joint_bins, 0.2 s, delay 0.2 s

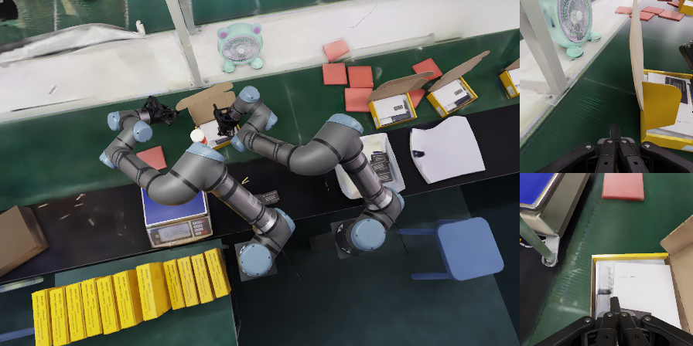R joints -51 -139 -81 -34 119 -60, 614 268 99, -12 54 -84, 98 21 0, 0. L joints -48 -141 -66 -83 43 117, 745 450 144, 30 -70 -64, -92 -40 1, 0. Camera 30 210 1485, 24 -6 -97, -21 -98 1

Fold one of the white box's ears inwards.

124 128 129 128 131 127 0 128 129 132 123 128 128 0
